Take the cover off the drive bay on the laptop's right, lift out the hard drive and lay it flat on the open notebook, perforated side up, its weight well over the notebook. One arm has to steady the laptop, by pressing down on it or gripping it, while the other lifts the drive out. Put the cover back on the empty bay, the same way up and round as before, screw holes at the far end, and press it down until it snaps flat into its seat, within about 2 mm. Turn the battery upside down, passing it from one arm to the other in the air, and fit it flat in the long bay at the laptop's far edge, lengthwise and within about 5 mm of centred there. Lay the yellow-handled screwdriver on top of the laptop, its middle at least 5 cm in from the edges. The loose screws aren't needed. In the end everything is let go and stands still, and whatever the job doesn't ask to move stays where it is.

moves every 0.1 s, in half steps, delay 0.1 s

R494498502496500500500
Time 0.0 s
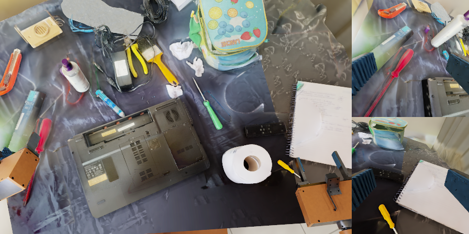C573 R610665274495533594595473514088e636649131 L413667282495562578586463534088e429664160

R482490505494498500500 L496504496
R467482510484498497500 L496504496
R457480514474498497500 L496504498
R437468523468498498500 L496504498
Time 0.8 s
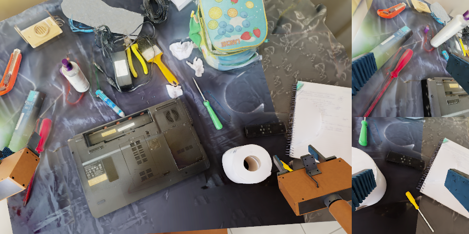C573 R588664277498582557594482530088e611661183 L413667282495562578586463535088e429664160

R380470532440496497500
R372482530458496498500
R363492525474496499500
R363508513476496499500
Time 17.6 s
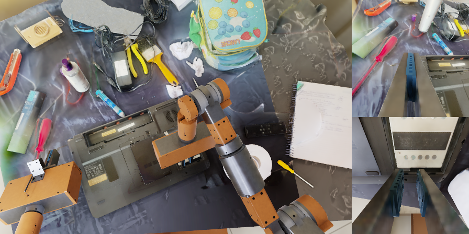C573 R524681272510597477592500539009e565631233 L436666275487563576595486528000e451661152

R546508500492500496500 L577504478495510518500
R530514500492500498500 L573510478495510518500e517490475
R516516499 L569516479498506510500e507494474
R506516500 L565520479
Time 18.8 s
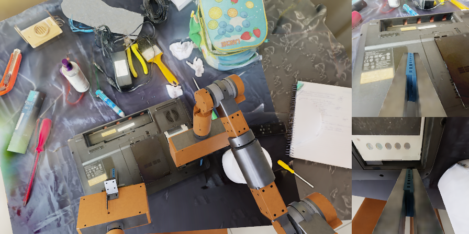C573 R532684272512595470592500538000e570633234 L472680265484564575598500522000e459656139

L500512500e484506505
Le486506505
hold
hold
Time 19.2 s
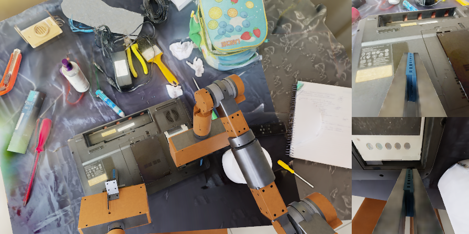C573 R532684272512595470592500538000e570633234 L471682265483564575598500522000e457657139

hold
L500502500
L500504500
L500506500
L500506500
L500506500
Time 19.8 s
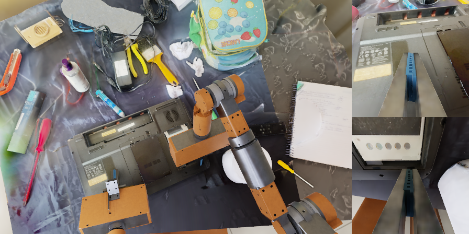C573 R532684272512595470592500538000e570633234 L472683265483564575598500522000e457657139

L500506500
L500506500
L500508500
L498508500e488506505
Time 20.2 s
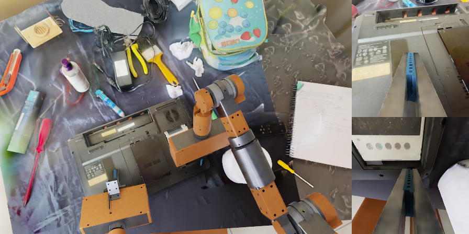C573 R532684272512595470592500538000e570633234 L472684265483564575598500522000e456657139

L500506500e488506505
L500506502
L500506502
L500506500
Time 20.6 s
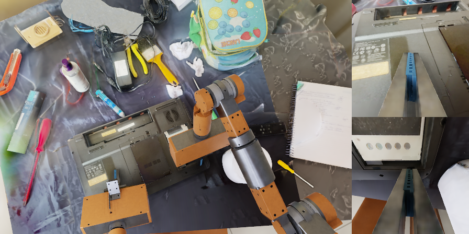C573 R532684272512595470592500538000e570633234 L472686265483564575598500522000e454658139

L500506500
L500500500
L500500500
hold
hold
hold
L500504500
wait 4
R500502500
R500506500
R500506500
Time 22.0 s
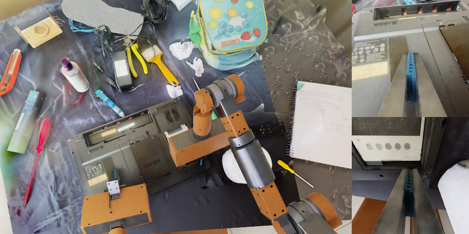C573 R532685272512595470592501538000e570633234 L472686265483564575598500522000e454658139

R500506500
R500508500
R500508500
R500506500
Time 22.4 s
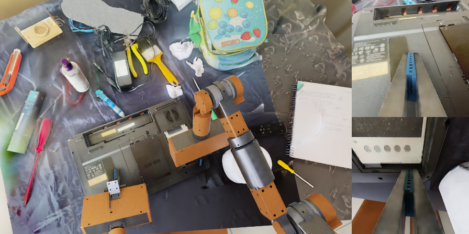C573 R532686272512595470592501538000e570633234 L472686265483564575598500522000e454658139

R500506500
R500506500
R500506500
R500504500
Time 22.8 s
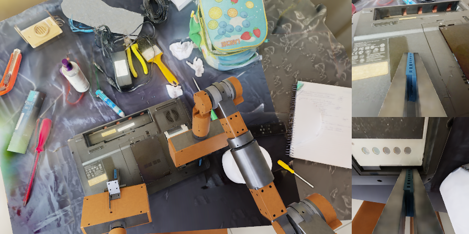C573 R532688272512595470592501538000e570633234 L472686265483564575598500522000e454658139

R502504500
R502506500
R500506500
R500500500
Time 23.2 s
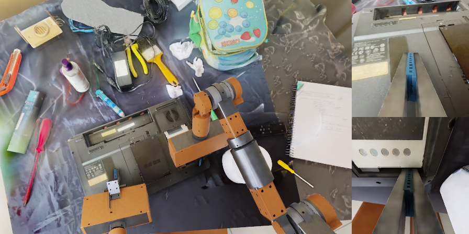C573 R532688272512595470592501538000e570633234 L472686265483564575598500522000e454658139

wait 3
R500500502
R498500504
R498502506
R498502506
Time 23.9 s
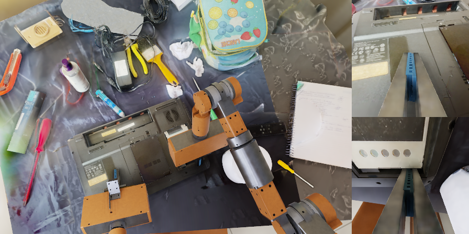C573 R532688273512595470592501538000e570633234 L472686265483564575598500522000e454658139

R498500506
R498500506
hold
hold
